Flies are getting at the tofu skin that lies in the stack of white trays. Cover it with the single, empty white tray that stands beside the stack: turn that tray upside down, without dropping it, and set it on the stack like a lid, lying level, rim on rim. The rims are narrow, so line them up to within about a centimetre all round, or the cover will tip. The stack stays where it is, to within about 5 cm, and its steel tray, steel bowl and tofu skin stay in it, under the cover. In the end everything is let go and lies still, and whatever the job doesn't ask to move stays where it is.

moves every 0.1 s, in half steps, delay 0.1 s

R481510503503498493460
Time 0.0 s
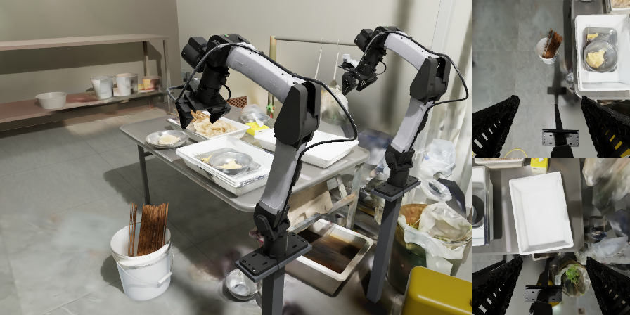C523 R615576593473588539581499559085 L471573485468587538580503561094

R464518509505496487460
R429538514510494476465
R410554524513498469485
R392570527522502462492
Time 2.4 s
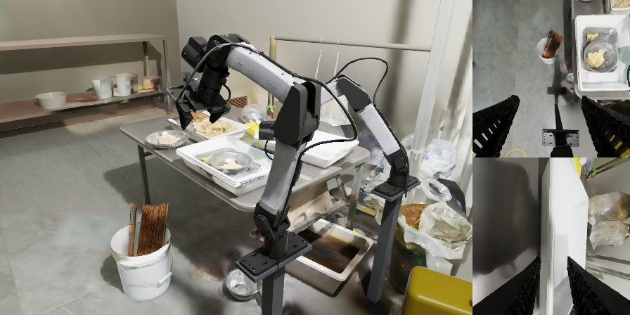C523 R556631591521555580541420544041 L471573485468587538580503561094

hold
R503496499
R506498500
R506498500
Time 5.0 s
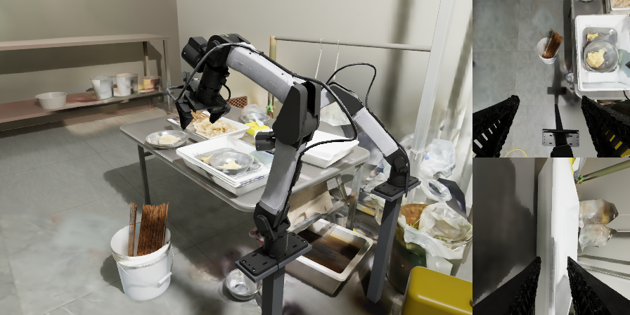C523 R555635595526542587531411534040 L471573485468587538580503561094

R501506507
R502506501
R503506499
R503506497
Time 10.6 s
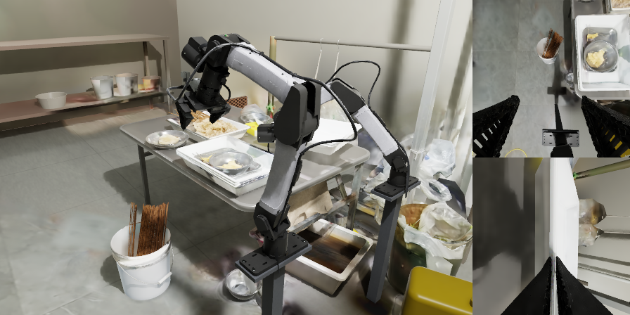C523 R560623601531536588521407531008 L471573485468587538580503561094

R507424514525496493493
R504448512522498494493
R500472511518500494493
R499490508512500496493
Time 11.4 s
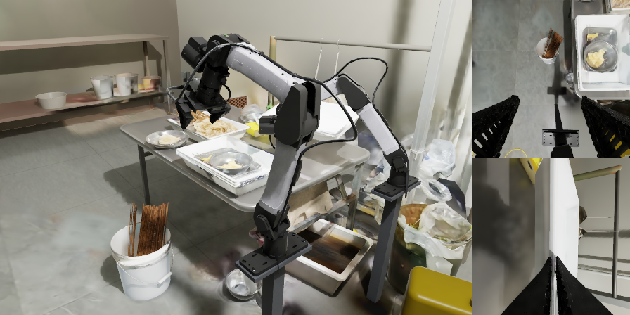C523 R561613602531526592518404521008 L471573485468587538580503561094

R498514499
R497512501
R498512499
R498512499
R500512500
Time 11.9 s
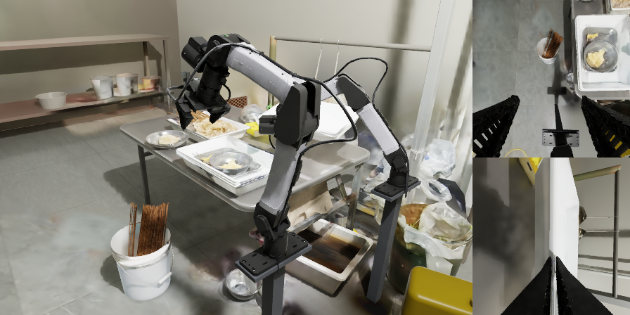C523 R561613602530526592520404521008 L471573485468587538580503561094

R500512500
R501512498
R503512499
R503512499
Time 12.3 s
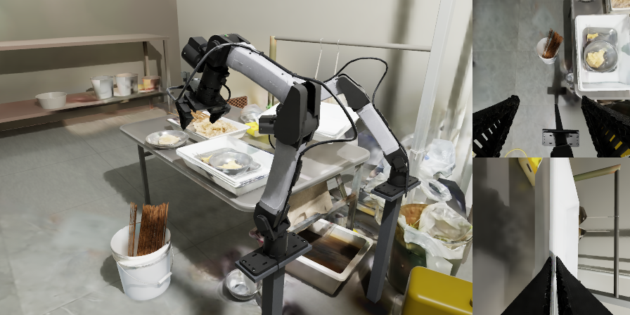C523 R561613602530526592520404520008 L471573485468587538580503561094

R503510499
R500506500
R500506500
R500504500
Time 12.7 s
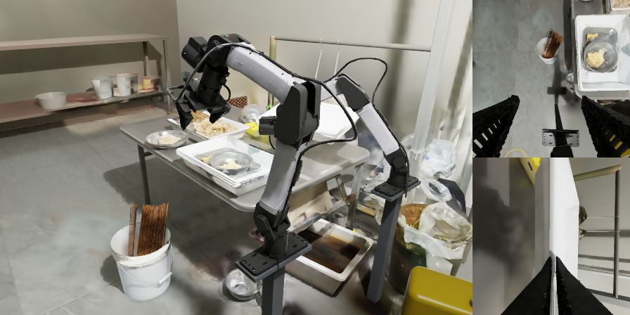C523 R561614602531526592519404521008 L471573485468587538580503561094

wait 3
R504488500497500503493
R508476497493502506493
R517452496484504513493
R525428493478504521493
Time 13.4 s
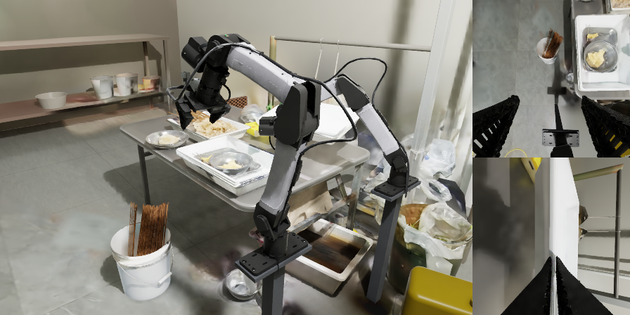C523 R561615602531528591519405523008 L471573485468587538580503561094

R537394489469506533493
R545360484465506544493
R550346479462506549493
R554356474460504551493
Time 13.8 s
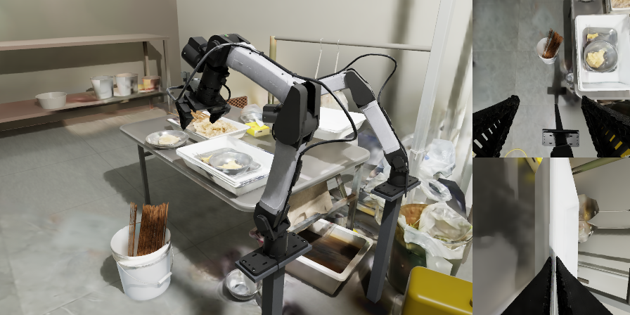C523 R567602603529548583538415537008 L471573485468587538580503561094

R555384471457502547493
R555406466453500546493
R552418463452498547493
R547418459455498551493
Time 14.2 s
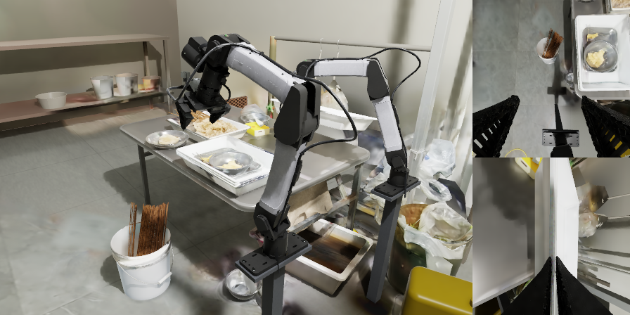C523 R576591602522568570554432549008 L471573485468587538580503561094

R540418456458496556493
R532418453460496561493
R522424451461498564493
R512430449462498567493
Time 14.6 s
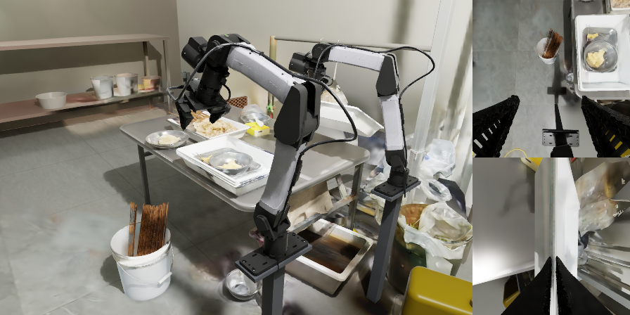C523 R583584600510582556568453556008 L471573485468587538580503561094

R500434448463500569493
R490438446462500571493
R478436448465504574493
R469432448466506579493
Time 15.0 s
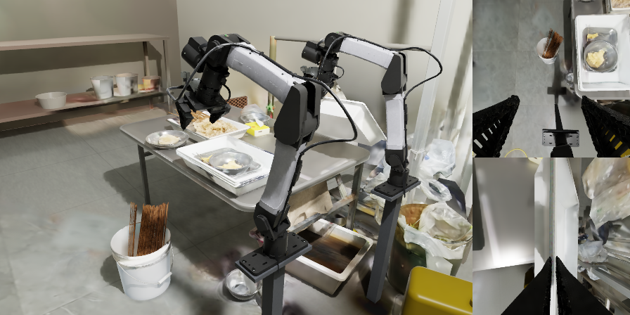C523 R587582598499591542577473558008 L471573485468587538580503561094

R460428449468508582493
R451422450470510585493
R442416452471510587493
R434410456472510590493
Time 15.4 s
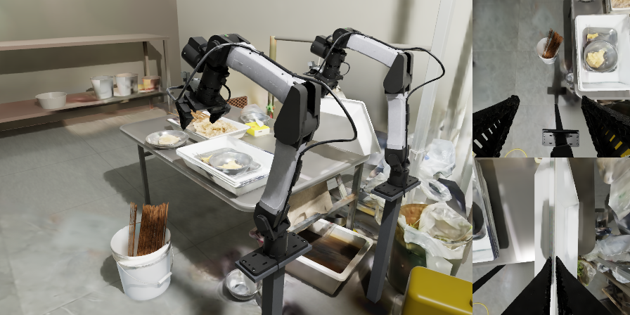C523 R588581596484594530586498551008 L471573485468587538580503561094

R425404463473508593493
R417396466477508594493
R404388471477506599493
R397382473480504602493
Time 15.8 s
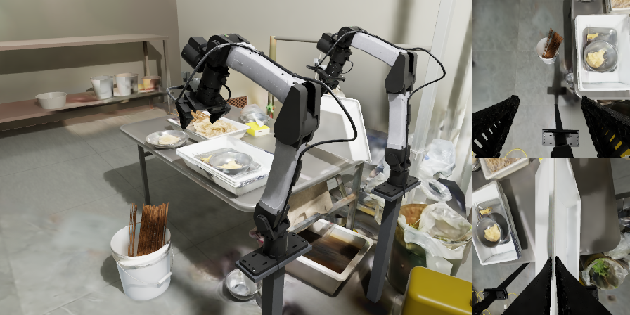C523 R585579595468592521590523538007 L471573485468587538580503561094

R390378474480502602493
R388376473479500604493
R379374474479494604493
R375370473480492606493
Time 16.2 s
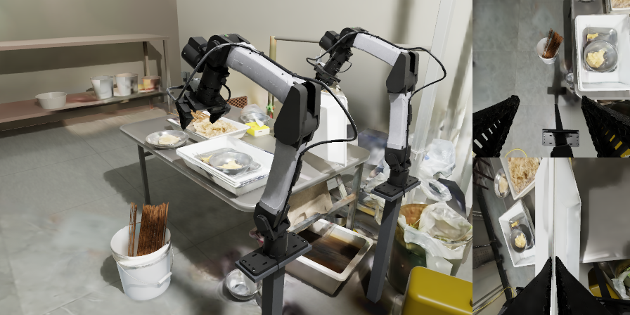C523 R577577597448584516584548524007 L471573485468587538580503561094

R364366472481486609493
R359362470485482611493
R346366465484474612493
R339368460486468613493
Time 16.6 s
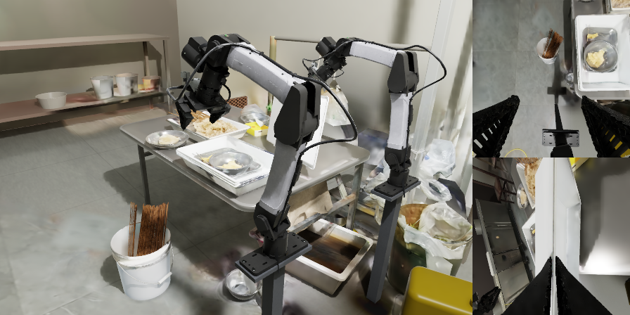C523 R562581602427567514569572508008 L471573485468587538580503561094

R334378445488460609493
R333394432485454606493
R340418421482450596492
R349444414477446588492
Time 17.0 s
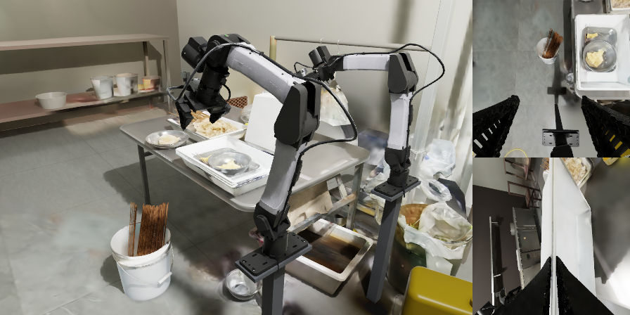C523 R546580603412545514546589507009 L471573485468587538580503561094

R500500500500500500491
R500500500500500500491
R512496481499494493491
R501490470494490500492
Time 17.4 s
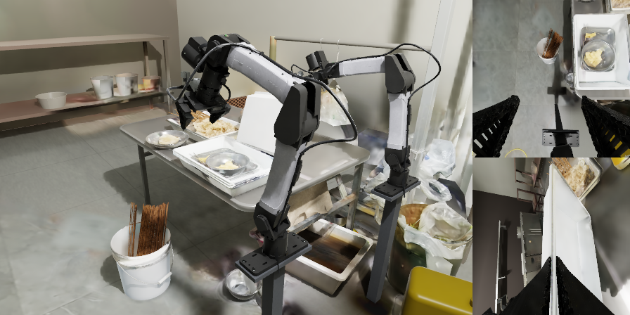C523 R545582607413544519547588509009 L471573485468587538580503561094

R497488466490488503492
R495486465490486504492
R493486465489486506492
R492484462487486505492
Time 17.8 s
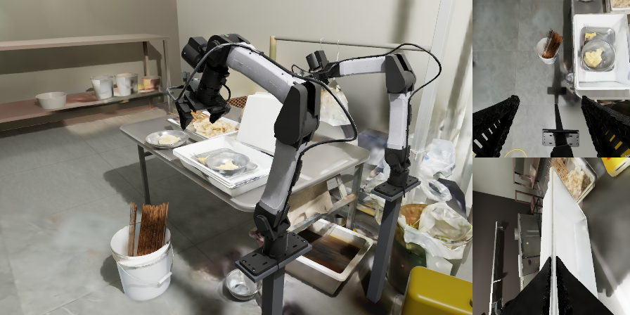C523 R546582607413545521548587509009 L471573485468587538580503561094

R493484465489486506492
R501478472489486506492
R506474481489488506492
R513458488489486511492
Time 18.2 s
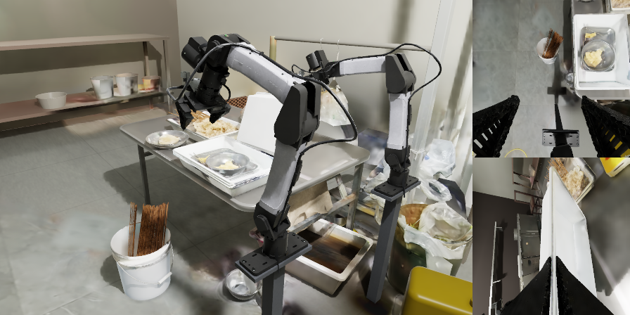C523 R547582607415548521550586507009 L471573485468587538580503561094

R519442495490486513492
R515420500492482520492
R507398503494480526492
R488380497497476538492
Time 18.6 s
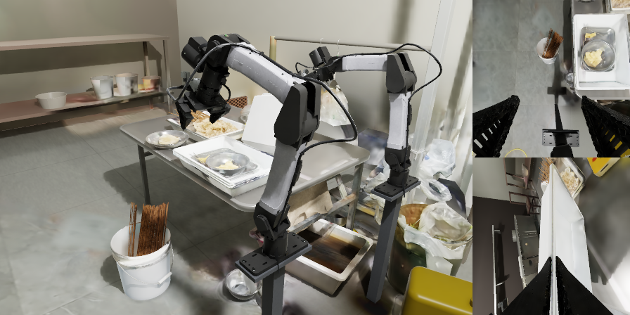C523 R553580610417552519553585499008 L471573485468587538580503561094

R473366491500474548492
R459362479502472557492
R449360471505470562492
R443366466507468568492
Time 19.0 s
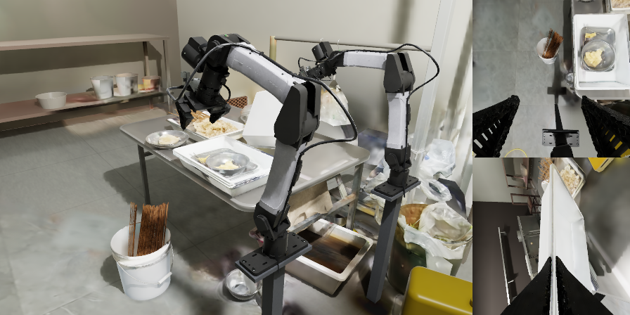C523 R552574610412546514545589490008 L471573485468587538580503561094

R439370464511468569492
R451384467516470561492
R456390460517470559492
R456390454520470558492
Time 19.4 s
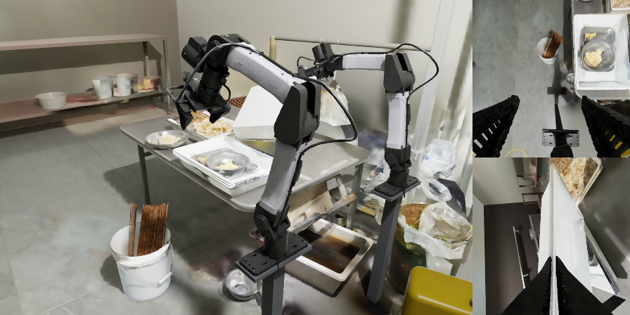C523 R548572611407534512532593484008 L471573485468587538580503561094

R458392450520470556492
R462388445523470555492
R464388440523468555492
R465388434523466555492
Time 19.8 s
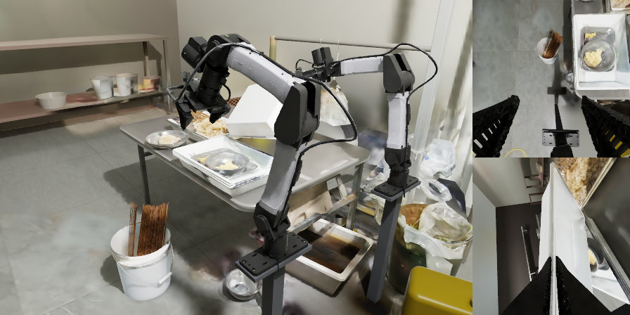C523 R545572611404527512524595482008 L471573485468587538580503561094

R472388437524466551492
R480384444527470550492
R483384452529472551492
R487392453530474547492
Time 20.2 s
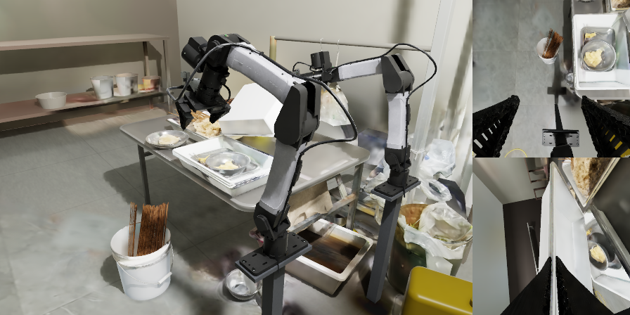C523 R542571608402519508517596479008 L471573485468587538580503561094

R489396452531474541492
R493400454531476536492
R494404456531476534492
R496406457530478532492
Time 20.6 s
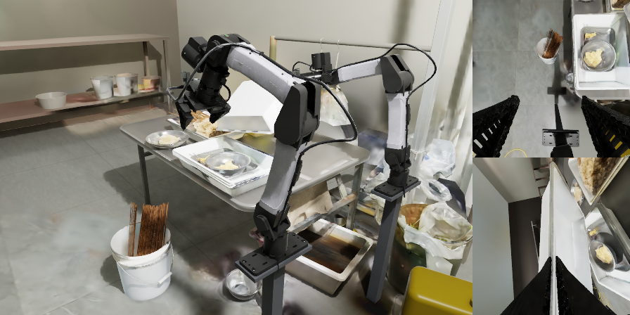C523 R541569608401514507513597479008 L471573485468587538580503561094

R496408457530478532492
R497414460531480530492
R498418467529482529492
R502426475528488527492
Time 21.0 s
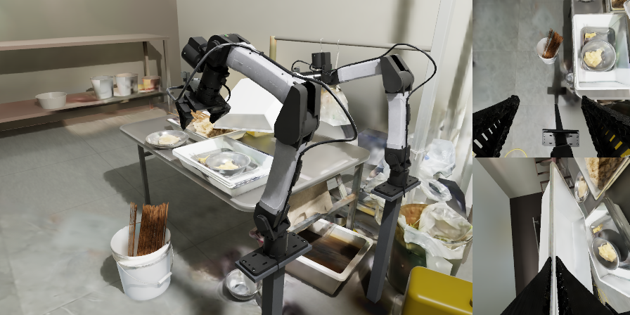C523 R540566604400509500509598482008 L471573485468587538580503561094

R504432484525492523492
R505442493523498518492
R505452498520500515492
R504460500516502513492
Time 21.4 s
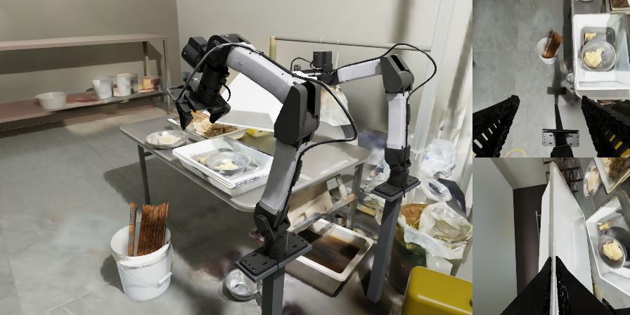C523 R540561602400503496504599488008 L471573485468587538580503561094

R503470503513504510492
R502482505508504506492
R501494507
R499502508
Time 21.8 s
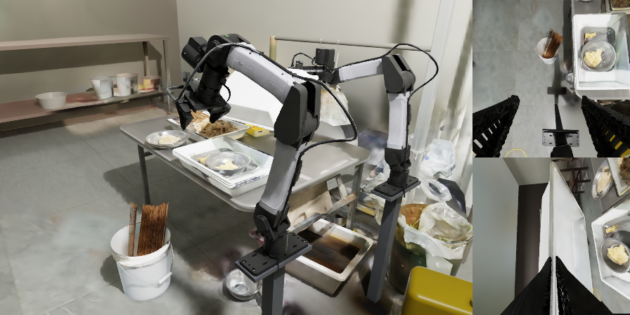C523 R540558601400500496500600493008 L471573485468587538580503561094

R499504508
R499504508
R486510498
R472514489500504500492
R450526475499504502492
R432538466498504504492
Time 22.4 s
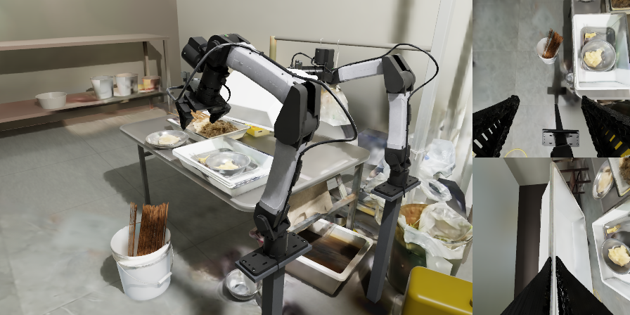C523 R536558598400499497499600494008 L471573485468587538580503561094

R432546470
R429558479495506502492
R427570489495508502492
R420584495491510501492
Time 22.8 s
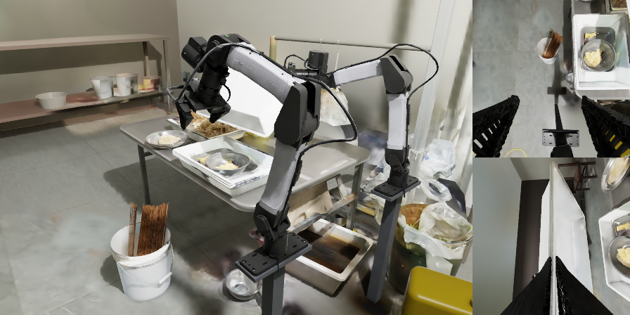C523 R528559590400495495495600497008 L471573485468587538580503561094

R436580504490510498492
R439580501492510499492
R439578496493510501492
R431580489494510504492
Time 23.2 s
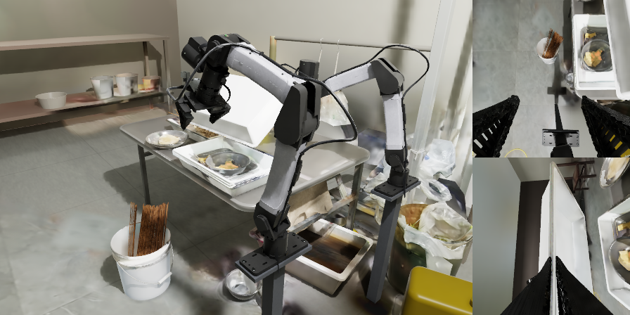C523 R518568586400495497495600495008 L471573485468587538580503561094

R443572492494508504492
R450580495495506502492
R456576501495508502492
R458572502496508505492
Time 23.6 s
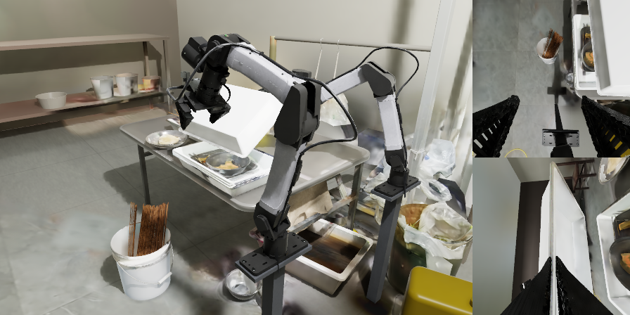C523 R512575582400495497495600494008 L471573485468587538580503561094

R461570499496508505492
R468568498497506503492
R476560501497504503492
R481552505497504503492
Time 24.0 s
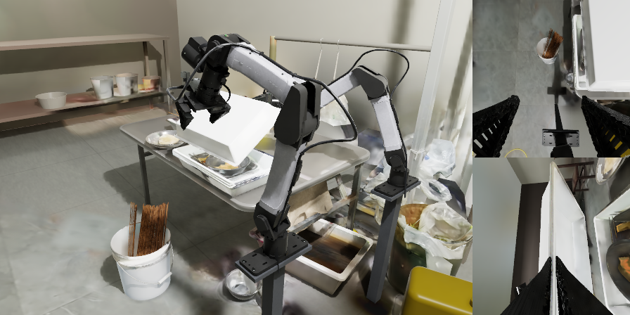C523 R508582580400494498494600494008 L471573485468587538580503561094

R484548507497504503492
R485548505497504503492
R484552502
R484554502
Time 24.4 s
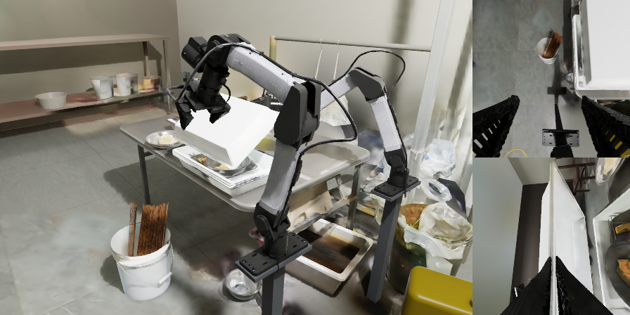C523 R507584581400492499492600495008 L471573485468587538580503561094

R484556502
R486550503494504500492
R490544504496504500492
R490538504
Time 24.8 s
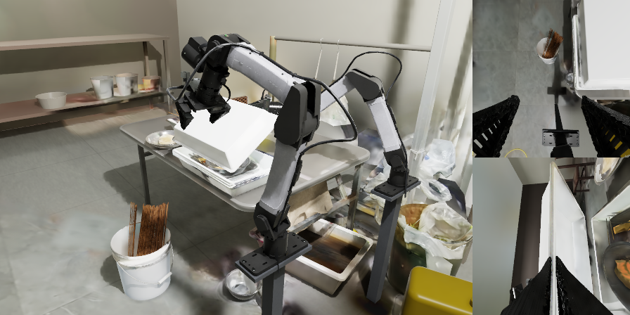C523 R506587580400493499493600495008 L471573485468587538580503561094

R491536505
R491536505
R490538504
R492536503494502498492
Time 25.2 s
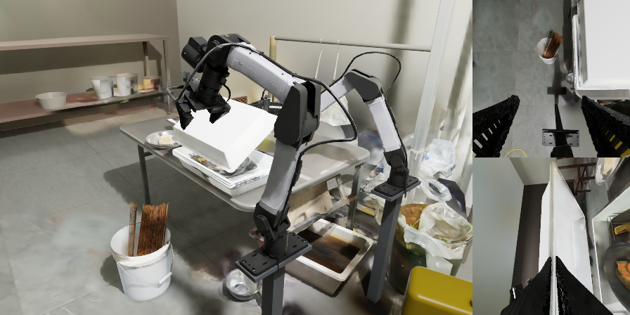C523 R506588581400491500491599495008 L471573485468587538580503561094

R495526502
R499508502
R500490500
R501486498
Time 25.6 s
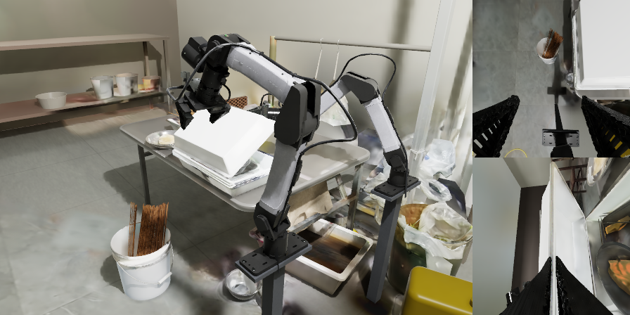C523 R505592581400493501493599492008 L471573485468587538580503561094

R500490500
R500492500
R500494500
R500494500
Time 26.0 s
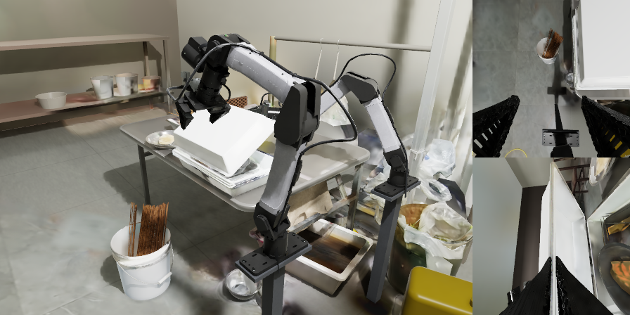C523 R506593581400493501493599492008 L471573485468587538580503561094

R504496495
R508498490
R510502487500498500492
R511506485
R509498489
R507498492
R507502494
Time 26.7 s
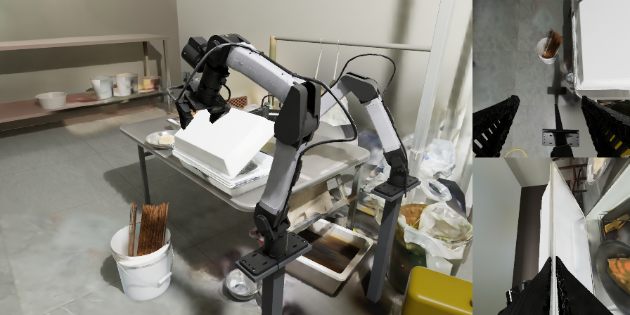C523 R506594580400493500493599492008 L471573485468587538580503561094

R507506494
R506504496
R503504497
R503504497
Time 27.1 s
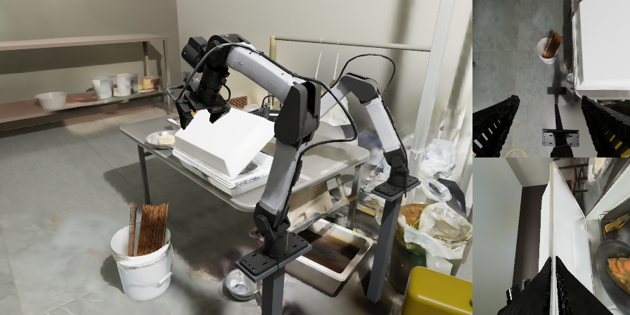C523 R507594579400492500492599493008 L471573485468587538580503561094

R503504497
R503506497
R503506497
R503506497
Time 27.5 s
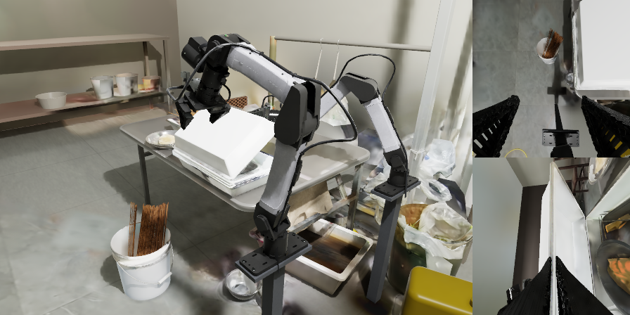C523 R507595579400492500492599492008 L471573485468587538580503561094

hold
hold
hold
hold
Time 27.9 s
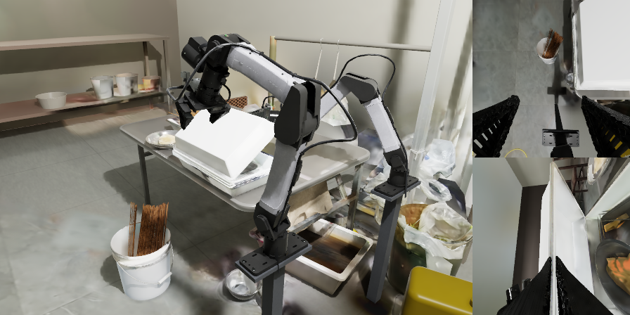C523 R507595579400492500492599492008 L471573485468587538580503561094

R504506502501498498508
R505512504
R511526509
R515544515502500494500
R519564517504498491500
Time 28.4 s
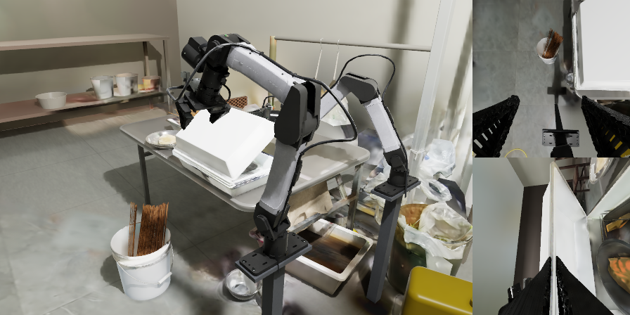C523 R508594579401490500490599492009 L471573485468587538580503561094

R521582522505498487500
R522596524506498485500
R520602525507500483500
R514600523507500483500
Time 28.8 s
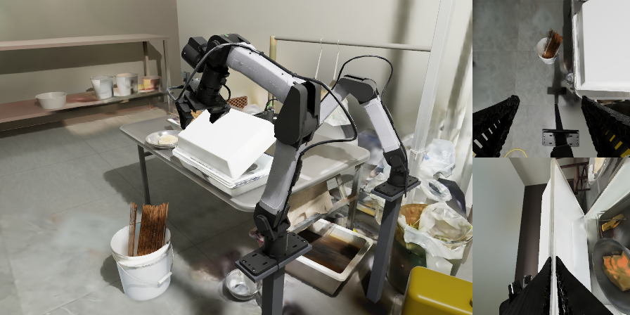C523 R511599580401489499489599493008 L471573485468587538580503561094

R511588520507500483500
R508584516507500483500
R507582514506500481500
R507584514506500481500
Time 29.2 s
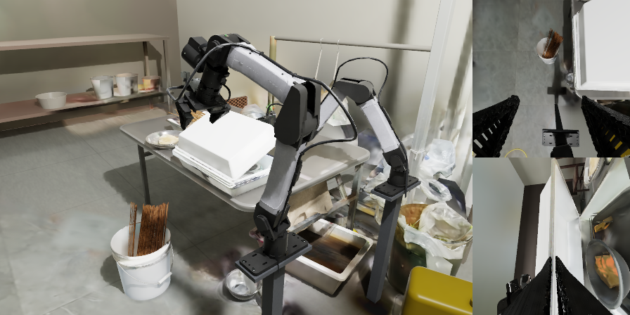C523 R512603582401489499489599494008 L471573485468587538580503561094

R507586514506502481500
R507588514506502481500
R507590514504502480500
R506586511504500480500
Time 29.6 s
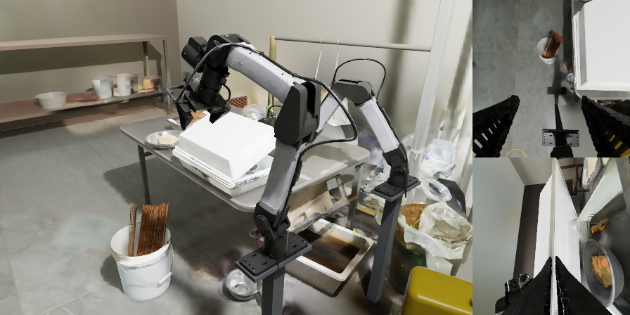C523 R513606582401489499489599494008 L471573485468587538580503561094

R506580511504500480500
R504574510504500480500
R505574509504500480500
R505574509504500480500
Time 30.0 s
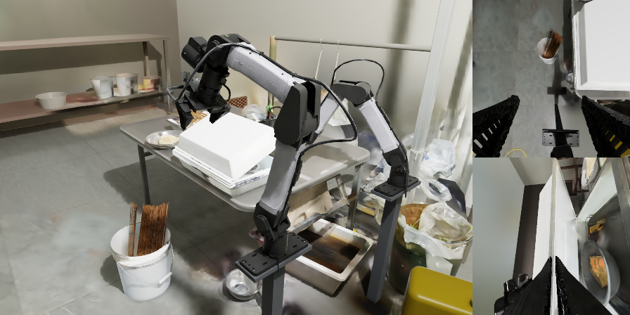C523 R513607583401489499489599495008 L471573485468587538580503561094

R505574509504500480500
R503568508502500479500
R500556504501500483500
R498538499499500487500
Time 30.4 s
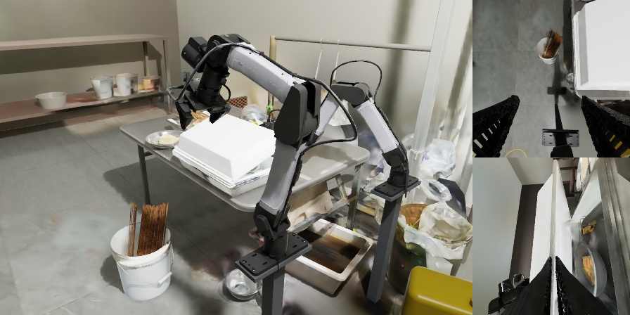C523 R514612584400493499493600497008 L471573485468587538580503561094

R497526497497500490500
R497518497497498492500
R499514497496500494500
R498508499
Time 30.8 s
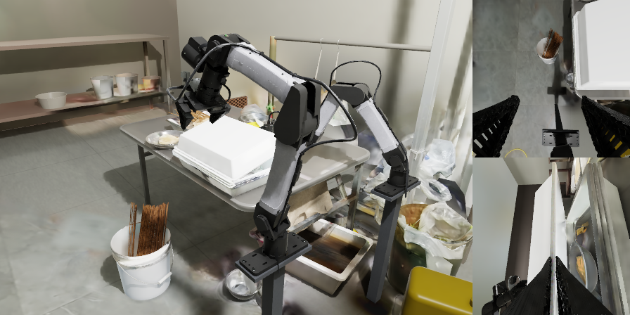C523 R514615585400497500497600498008 L471573485468587538580503561094

hold
hold
hold
hold
